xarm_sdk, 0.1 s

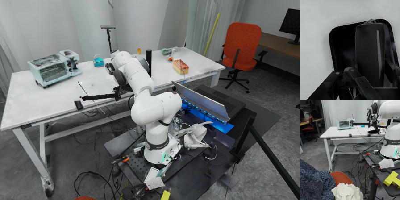R 739 -311 74, -6 -33 -94, -99 16 0, 47. Camera -478 425 890, 64 -51 -58, -62 -78 0
arm.set_servo_cartesian([739.5, -310.6, 74.1, 179.7, -19.8, -98.9])
arm.set_gripper_position(454)

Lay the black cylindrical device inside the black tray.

arm.set_servo_cartesian([740.8, -309.4, 66.7, 179.6, -20.2, -99.5])
arm.set_gripper_position(71)
